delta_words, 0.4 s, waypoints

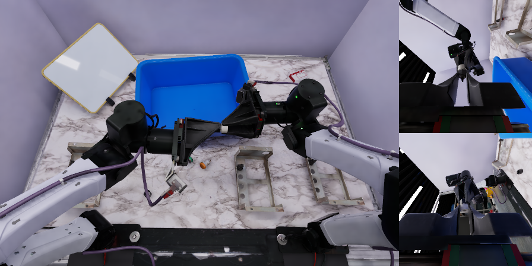R 69 443 255, -100 -3 -7, -1 96 -27, 23. L 34 439 239, 100 9 -3, -8 96 27, 21. Camera 715, 1 89 47, 100 -1 0

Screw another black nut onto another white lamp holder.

R left 1 down 12 away 2 tipnear 6 tipright 1 close 7 L down 12 away 2 tipaway 2 close 21
